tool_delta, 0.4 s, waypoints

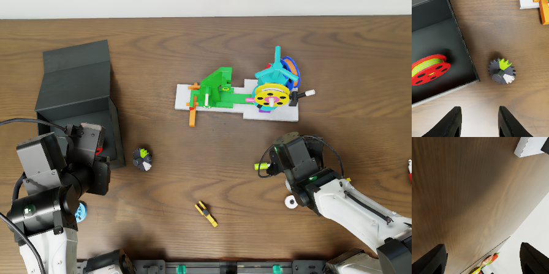R 262 838 261, 42 67 61, -20 -59 78, 56. L -237 705 194, 9 82 56, 99 0 -17, 28. Camera 915, -2 94 33, 100 2 0

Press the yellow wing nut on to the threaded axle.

R454458479544523472499 L500500500500500500501
